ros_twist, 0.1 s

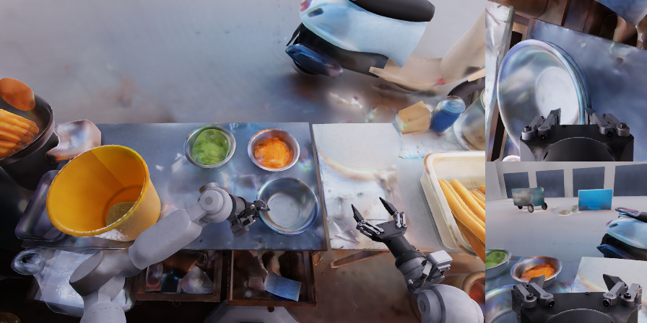R 419 -339 274, 93 24 -28, 24 -97 -2, 90. L 451 -49 88, 21 -51 -84, -32 77 -55, 35. Camera 153 1 974, 50 4 -86, 1 -100 -3

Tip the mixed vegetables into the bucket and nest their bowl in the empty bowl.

right_twist: {linear: {x: 0.000, y: 0.000, z: 0.000}, angular: {x: 0.00, y: 0.00, z: 0.00}}
right_gripper: {position: 0.090}
left_twist: {linear: {x: -0.036, y: 0.090, z: 0.136}, angular: {x: 0.00, y: 0.00, z: 0.00}}
left_gripper: {position: 0.036}
